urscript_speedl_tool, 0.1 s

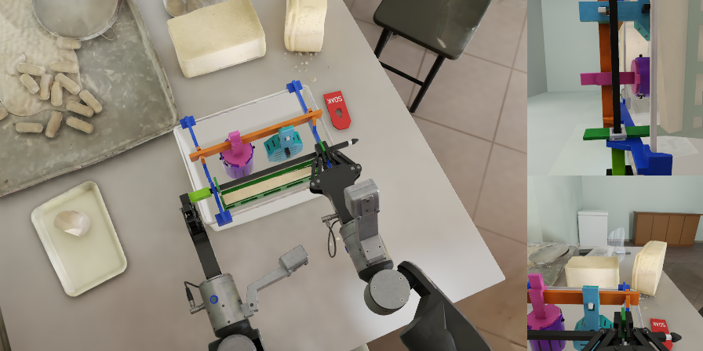R 98 820 333, -34 6 94, 94 -1 35, 4. L -126 850 247, -36 2 93, 2 100 -1, 15. Camera 968, 0 94 33, 100 0 0

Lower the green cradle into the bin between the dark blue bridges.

speedl(in_tool([0.000, 0.000, 0.000, 0.00, 0.00, 0.00]), a=5) # right
rq_move(174) # right
speedl(in_tool([0.000, 0.000, 0.000, 0.00, 0.00, 0.00]), a=5) # left
rq_move(255) # left
